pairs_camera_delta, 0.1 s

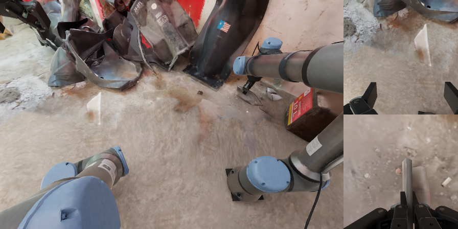R 449 -138 925, 0 57 82, 71 -57 40, 7. L -406 -221 420, -31 31 90, 95 4 31, 87. Camera 749, 3 -56 -83

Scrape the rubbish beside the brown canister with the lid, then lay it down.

R: position x=+14 y=-9 z=+7 rotation rx=+0.0 ry=-1.3 rz=-1.6 grip=-7 | L: rotation rx=+0.1 ry=+0.0 rz=+0.0 grip=+1
